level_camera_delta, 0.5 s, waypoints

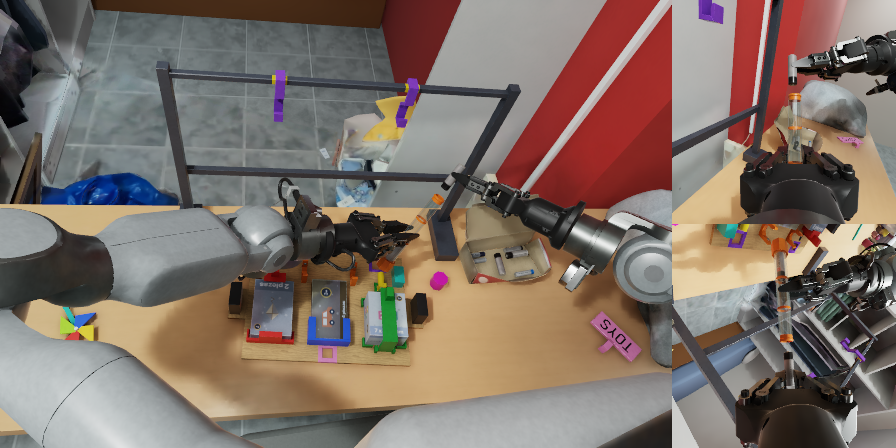R 287 602 515, -74 23 64, -62 -60 -51, 14. L 232 709 469, 91 26 33, 38 -21 -90, 21. Camera 873, 11 83 55, 99 -14 0

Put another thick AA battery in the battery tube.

R497508495500500498486 L500500500500500500487
